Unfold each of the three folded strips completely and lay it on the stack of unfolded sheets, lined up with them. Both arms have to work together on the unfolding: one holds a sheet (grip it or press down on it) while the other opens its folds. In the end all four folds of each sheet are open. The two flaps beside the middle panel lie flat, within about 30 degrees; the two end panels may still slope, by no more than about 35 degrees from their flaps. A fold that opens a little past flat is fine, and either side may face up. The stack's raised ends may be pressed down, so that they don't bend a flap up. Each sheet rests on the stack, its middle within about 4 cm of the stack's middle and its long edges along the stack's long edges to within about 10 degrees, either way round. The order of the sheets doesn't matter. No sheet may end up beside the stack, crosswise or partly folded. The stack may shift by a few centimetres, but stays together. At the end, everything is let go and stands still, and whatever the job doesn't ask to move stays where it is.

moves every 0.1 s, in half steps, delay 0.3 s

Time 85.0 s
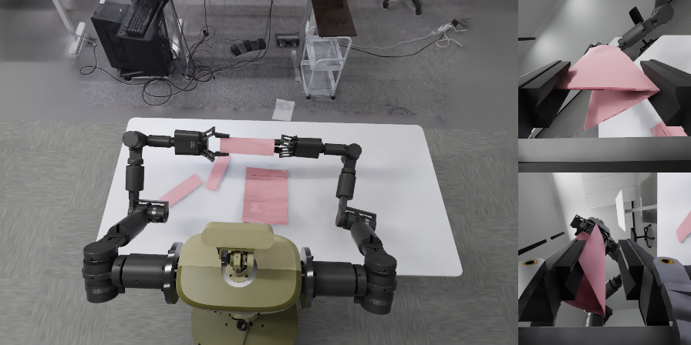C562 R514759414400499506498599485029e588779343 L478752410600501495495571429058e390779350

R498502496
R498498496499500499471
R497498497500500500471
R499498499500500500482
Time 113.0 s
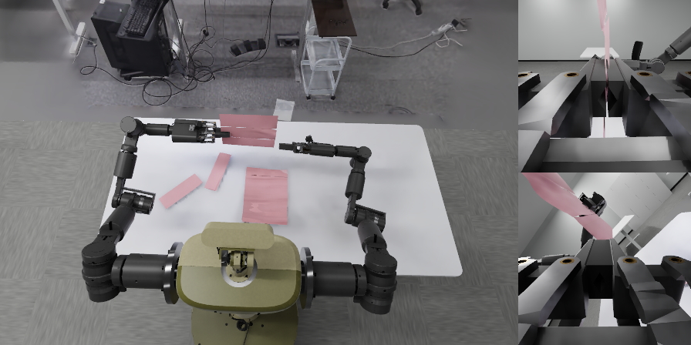C562 R527764416401491505496573568000e595776345 L477745418600501495495499400001e378767358

R490510505512502514500
R490512505516502515500
R490510505514500515500
R492506503509500511500
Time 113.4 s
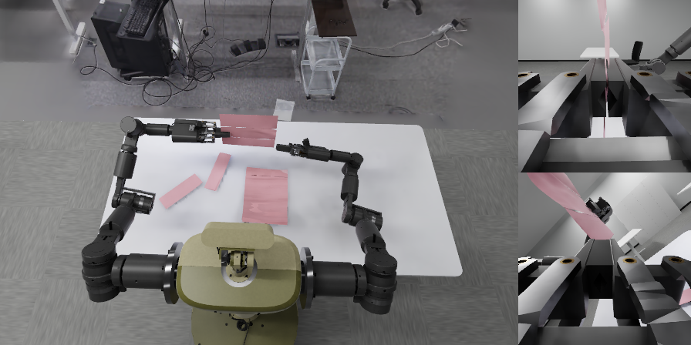C562 R525767417402478505490562578000e593773347 L477745418600501495495499400001e378767358

R490494502
R490492502
R490496502
R492496500
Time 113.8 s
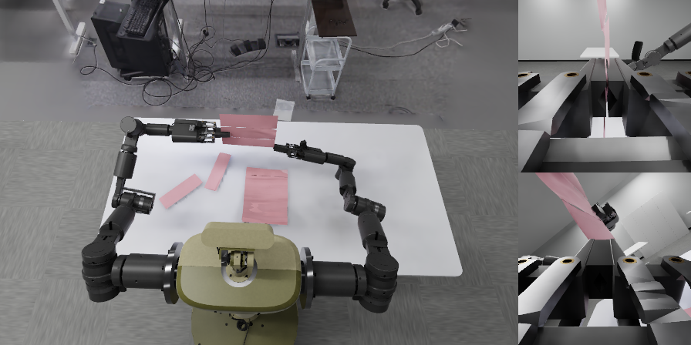C562 R523768418404471503486555583000e594764353 L477745418600501495495499400001e378767358

R492496500
R490496499
R492496500
R493500499
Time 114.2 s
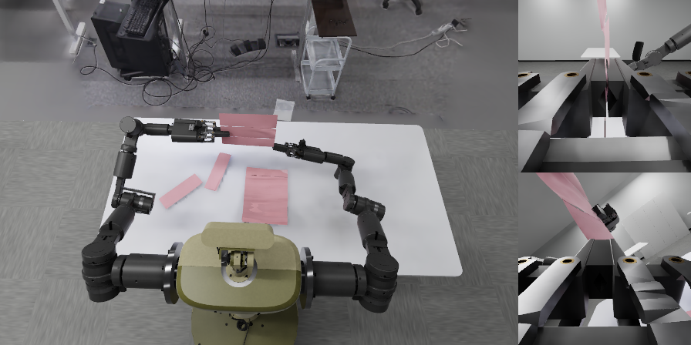C562 R522766418405471503486554583000e593765353 L477744419600500496496499400001e378767358

R496502499483496501500
R497502497467494500500
R499502499465494500500
R497504497465494503500
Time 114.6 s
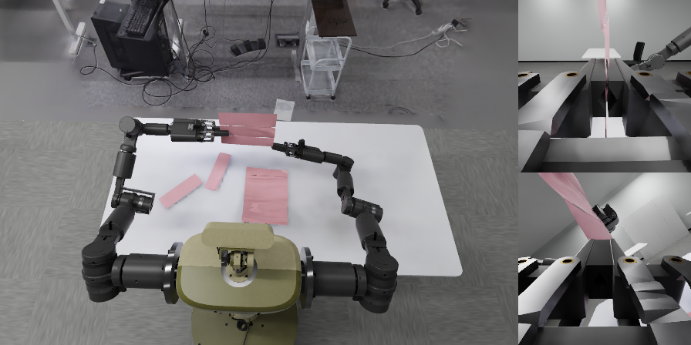C562 R521767418405470504485559579000e591769350 L476744419600500497497499400001e378767358

R497504497465494503500
R499502499465494503500
R499502499465494503500
R497502497465494500500
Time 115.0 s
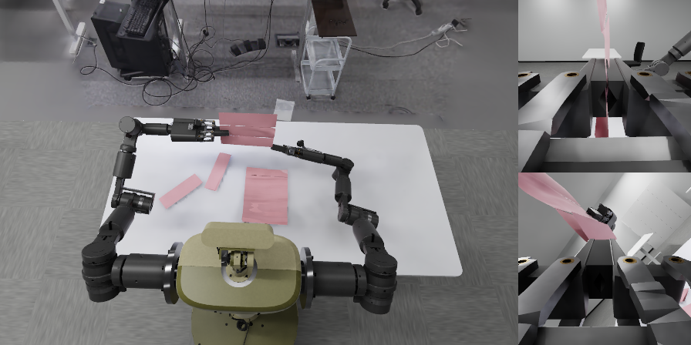C562 R520767417405471507481578559000e589776345 L476744419600500497497499400001e378767358

R497502497465494500500
R497502497465496503500
R497502497465496503500
R497502497465494503500
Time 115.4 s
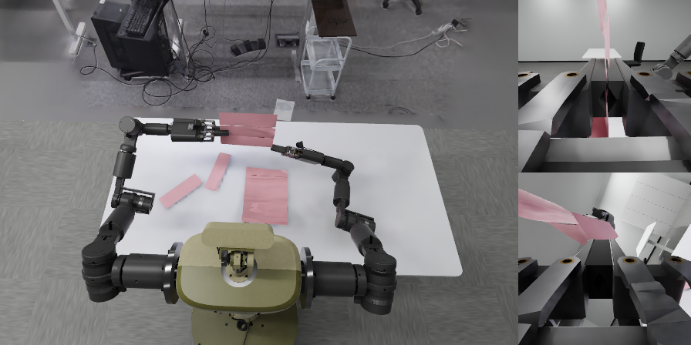C562 R520768417405472511477591534000e587781341 L476744419600500497497499400001e378767358

R499502499465494503500
R500502497465494503500
R498500496466494505500
R497500497466494505500
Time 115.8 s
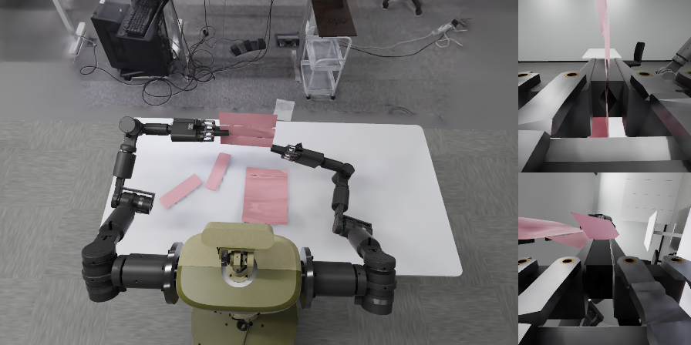C562 R520768417405473515474596507000e585785337 L476744419600500497497500400001e378767358

R497500497465494503500
R498500496465496503500
R498500496465496503500
R497500497466494505500
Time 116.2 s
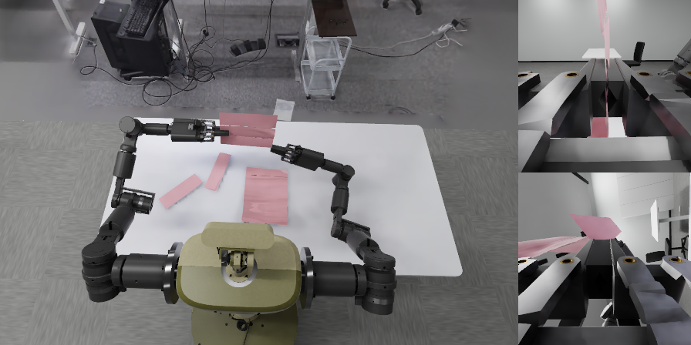C562 R520768417405474518471594480000e584788334 L476744419600500497497499400001e378767358

R497500497466494505500
R498500496463496505500
R499500499482498502500
hold
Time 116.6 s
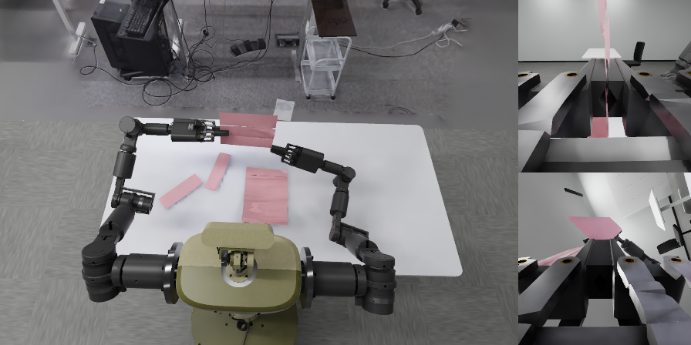C562 R520768416405476521469584455000e583790331 L476744419600500497497500400001e378767358

hold
hold
hold
R510500498
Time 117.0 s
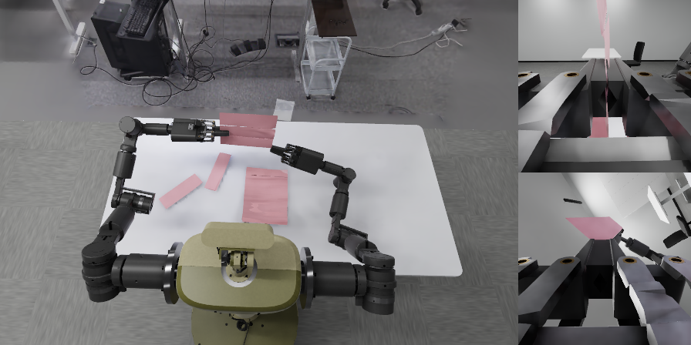C562 R520768416405477522469579448000e582791330 L476744419600500497497500400001e378767358

R524500497
R527502500
R516500501464492508540
R503500500429482516540
R500500500422480518534
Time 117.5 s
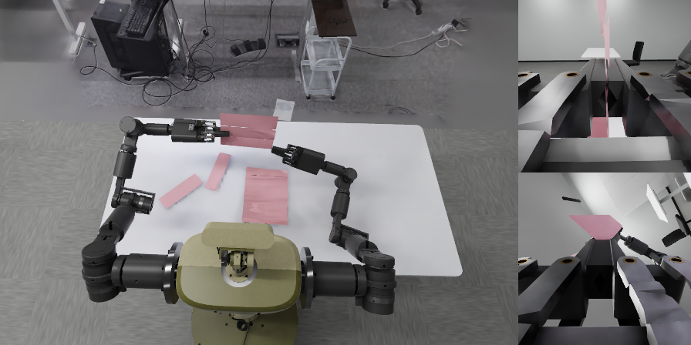C562 R522768415405477521469579448000e583791330 L477744419600500496496499400001e378767358

R500500500420480517514
R498492496446482503500
R497484494471482490500
R497480494477480487500
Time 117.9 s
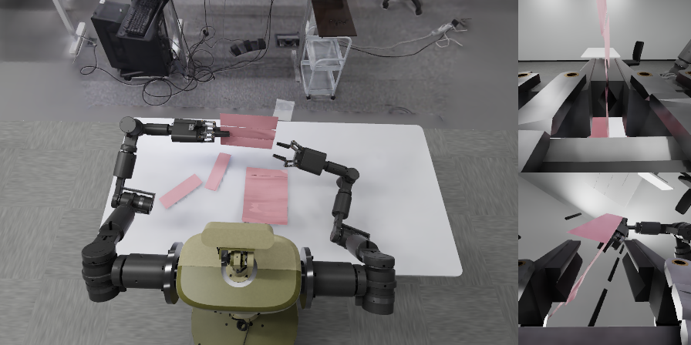C562 R523768415405477521472532409039e585790332 L477744419600500496496499400001e378767358

R497480494478480486500
R495478493478480486500
R495478493477480487500
R486486498487488491500
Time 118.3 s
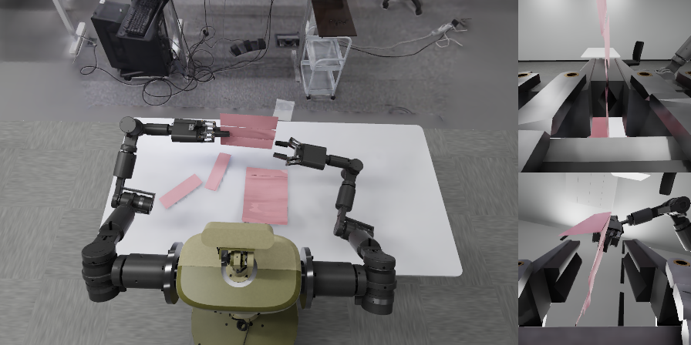C562 R522764414401488511488514402039e588784338 L477744419600500496496499400001e378767358

R477494501
R472500501
R470500500
R473502506
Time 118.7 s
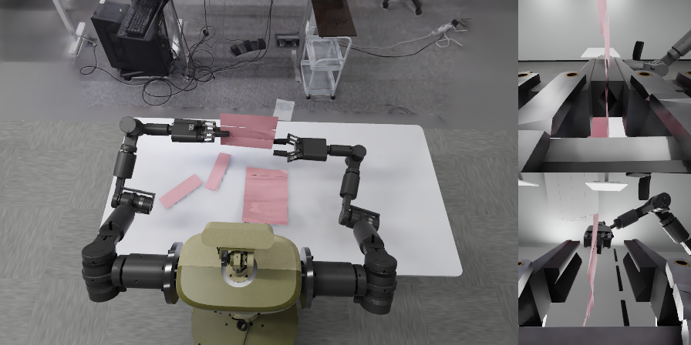C562 R520761413400495503497504400039e590777344 L477744419600500496496499400001e378767358

R478504512
R486504509497500500500
R492506509
R494512513
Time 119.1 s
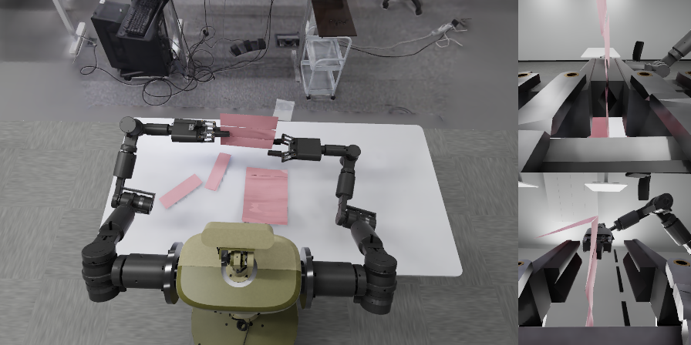C562 R514762415400495503497504400039e588777345 L477744419600500496496499400001e378767358

R494510513497500500500
R496506507
R497508503
R499512501
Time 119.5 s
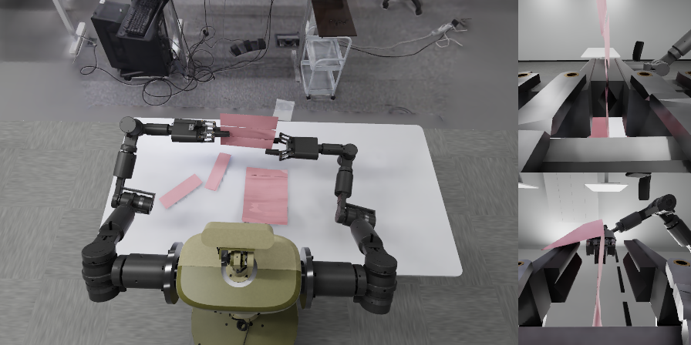C562 R513763417400495503497502400039e587775346 L477744419600500496496499400001e378767358

R499514501
R500512503
R499510501
R499510501
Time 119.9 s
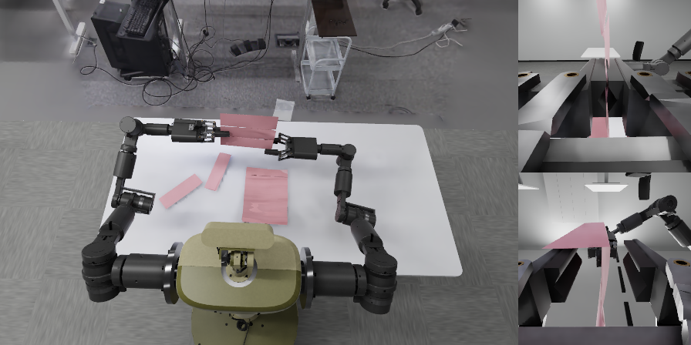C562 R512765417400495503497502400039e587775346 L477744419600500496496499400001e378767358

R500508500497500500500
R501506499497500500479
R500506497499500501479
R500506497500500500486
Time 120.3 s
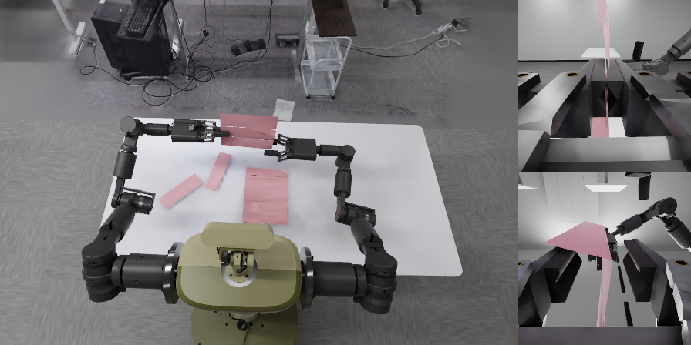C562 R512767417400495503497501400039e587775346 L477744419600500496496499400001e378767358

R498504496
R498504496
R500504497
R500504497497500500491
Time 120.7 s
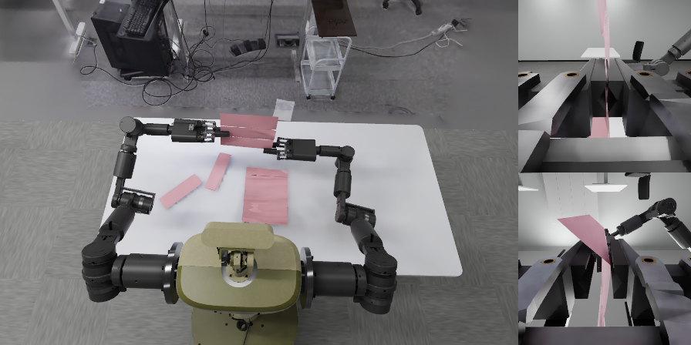C562 R512768417400495503497501400016e587775346 L477744419600500496496499400001e378767358

R500504497494500500491
R500504497494500500494
R500504497496500502505
R500504497497500500505
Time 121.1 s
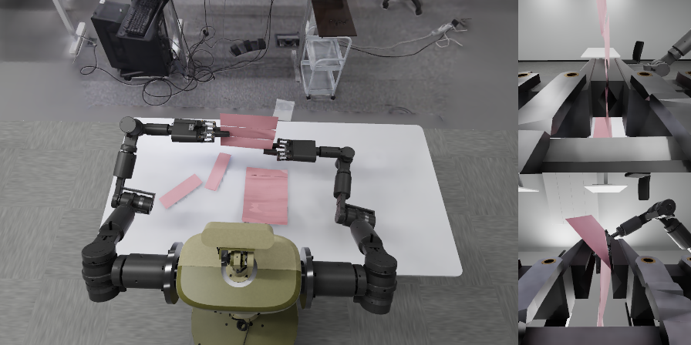C562 R512769416400495503497499400003e587776345 L477744419600500496496499400001e378767358

R500504497496500499500
R500504497
R500504497496500502500
R500504500
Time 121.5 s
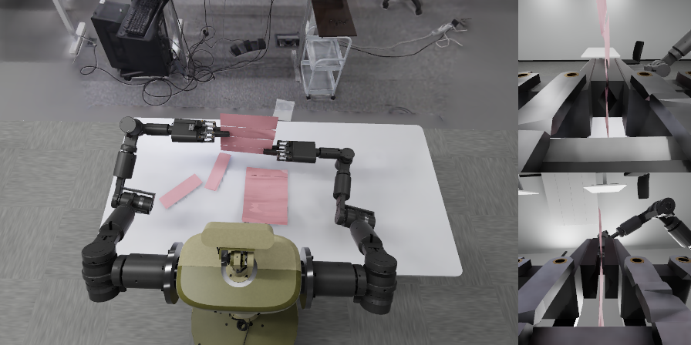C562 R512770416400495503497496400005e587777345 L477744419600501496496499400001e378767358

R500502500499500499495
R500500500499500499495
hold
hold
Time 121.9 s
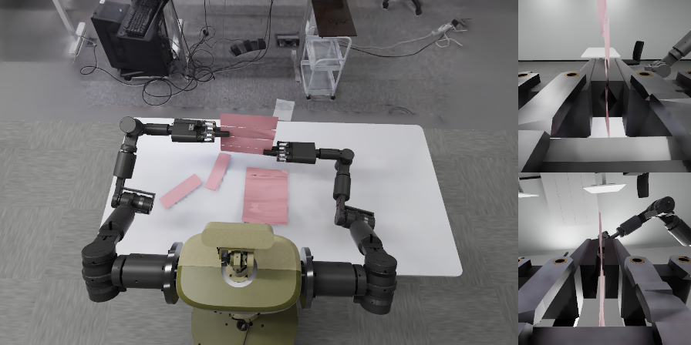C562 R512771415400495503497494400002e587777344 L477744419600501496496499400001e378767358

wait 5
R500500500500500500523
R500500500500500500523
R500500500500500500520
R500500500500500500505
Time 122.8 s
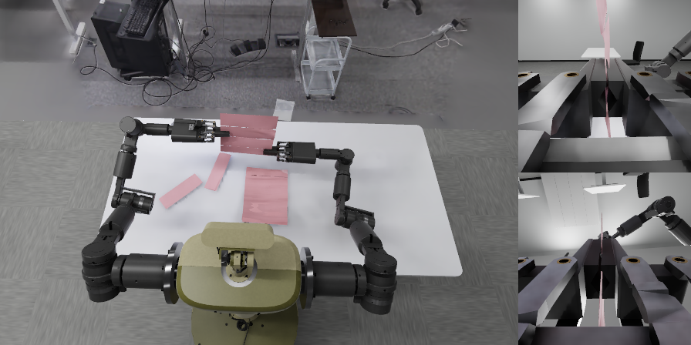C562 R512771416400495503497493400004e587777344 L477744419600500496496499400001e378767358

hold
hold
hold
hold
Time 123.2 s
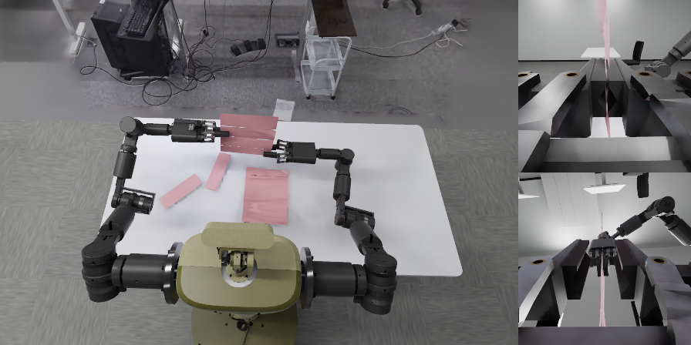C562 R512771415400495503497493400023e589777344 L477744419600501496496499400001e378767358

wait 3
R531504501e519496503
R588506498e551488509
R602504498e560488508
R554500500e533490505
R513500501
hold
hold
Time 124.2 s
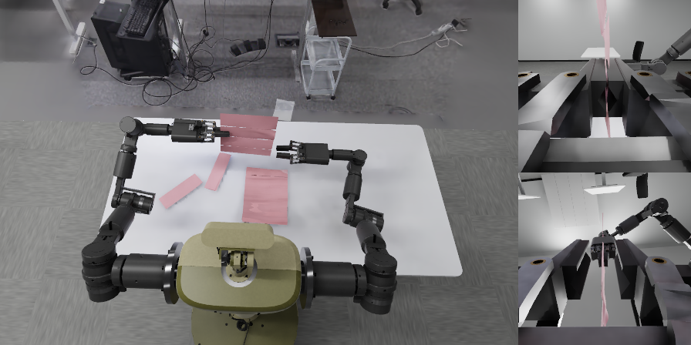C562 R527772415400495503497493400023e595776345 L477744419600501496496499400001e378767358

hold
R499494501506500500500e500496503
R502476507520500499500e502490507
R503454511537502498500e503484511
R505434512552504499500e504482514
R505420512564504498500e504476517
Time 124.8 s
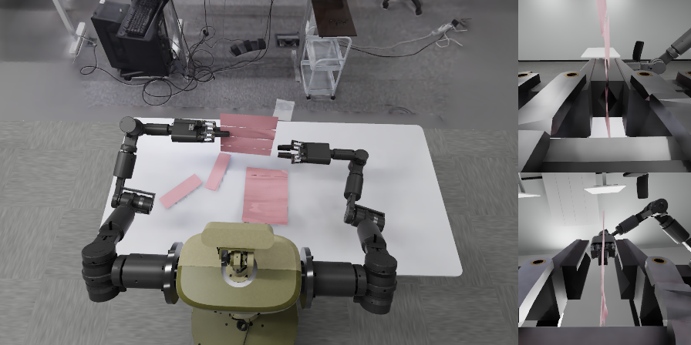C562 R527770416400495503497500400023e595775346 L477744419600501496496499400001e378767358

R506408511571504499500e505470521
R506400508576504499500e505466521
R504400504578504497500e507466519
R503404497572504498500e505468518
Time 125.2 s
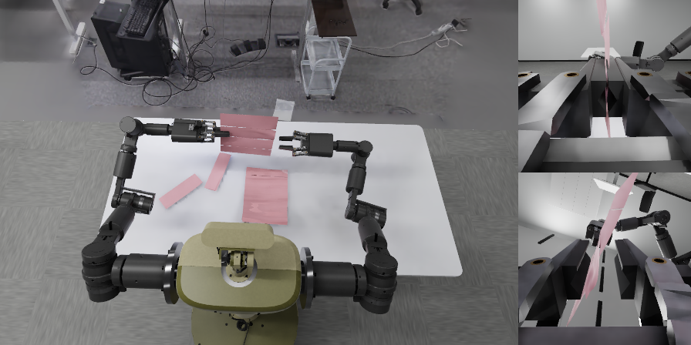C562 R527753418400495503495545411023e596770349 L477744419600501496496499400001e378767358

R503414494566502498500e505472515
R502428491555502499500e504474514
R501444493541502499500e503482508
R500468494525500499500e503488506
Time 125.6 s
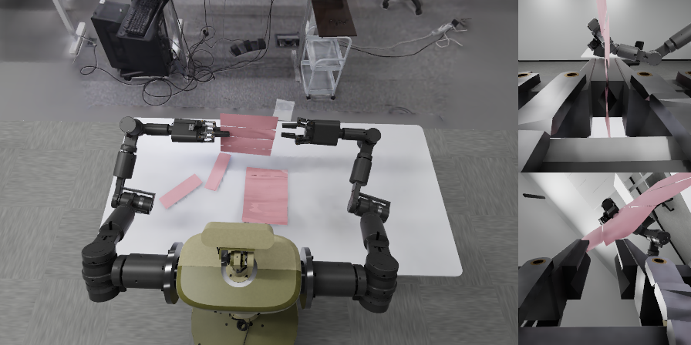C562 R528734417400495503494585448023e597764353 L477744419600501496496499400001e378767358

R500488497508500500500e500496503
hold
hold
hold
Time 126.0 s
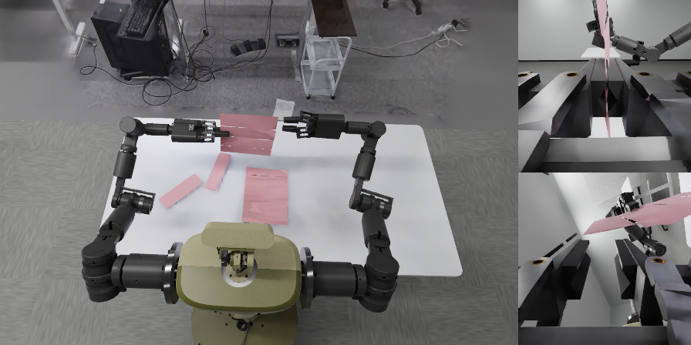C562 R528726416400495502495594467023e598761354 L477744419600501496496499400001e378767358

hold
R500500500476500500477
R500500500450498501477
R500500500444496503487
R501500501444496503500
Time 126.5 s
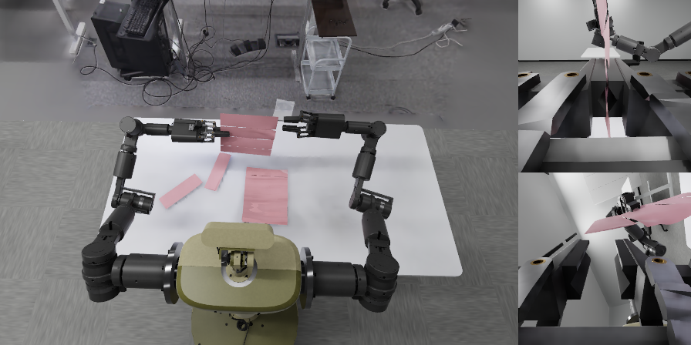C562 R528725416400495503495591459014e598761354 L477744419600501496496499400001e378767358

R496496507460498491500
R494490513476500481500
R491484513482498478500
R492486515482498478500
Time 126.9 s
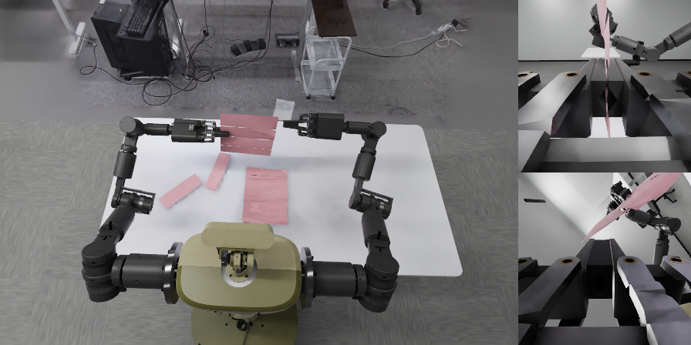C562 R528726417400497502497568427000e598758355 L477744419600501496496499400001e378767358

R492484515482500478500
R492486515481500480500
R492486515481498480500
R492486515479498478500
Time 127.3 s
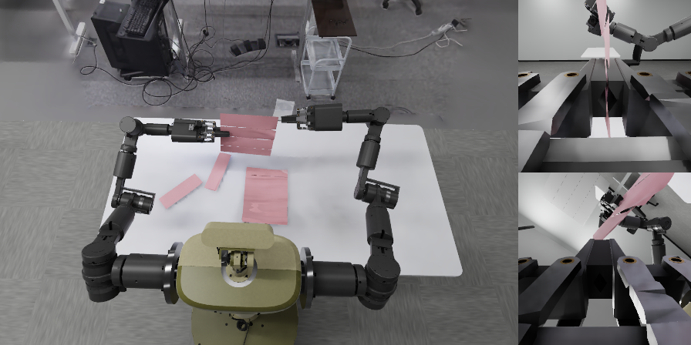C562 R526723420401513501507557418000e599744359 L477744419600501496496499400001e378767358

R490492508489498488500
R489498501
R489506501
R492506500
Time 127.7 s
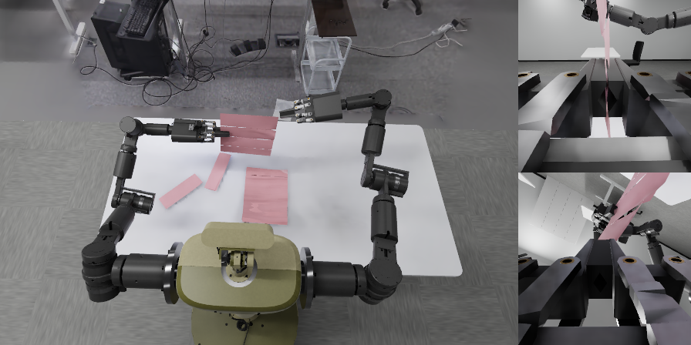C562 R525720423403525498514545412000e599728362 L477744419600501496496499400001e378767358

R492504500
R490504499
R490504499
R494504500
